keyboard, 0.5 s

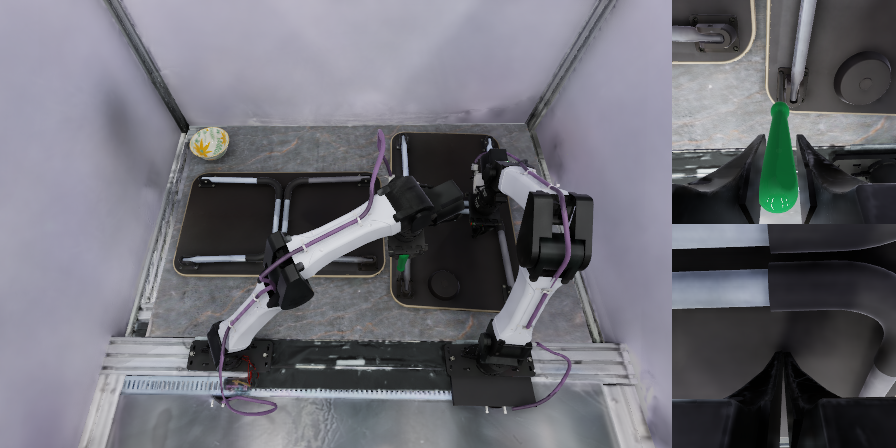R 355 921 464, 0 100 7, 100 1 -9, 0. L 126 774 340, 4 96 27, 100 -5 1, 22. Camera 944, -3 88 47, 100 3 0

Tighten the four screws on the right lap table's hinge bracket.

R> f1 L> d2 f2 i1 e21 x22
